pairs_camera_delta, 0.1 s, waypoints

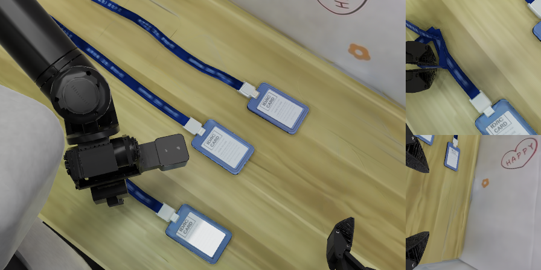R 260 135 724, 29 -52 80, 93 36 -11, 92. L -164 108 940, -7 31 95, 25 92 -29, 2. Camera 946, 0 -30 -95

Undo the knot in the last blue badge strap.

L: position x=+20 y=+7 z=-13 rotation rx=+0.0 ry=-0.1 rz=+0.0 grip=-2
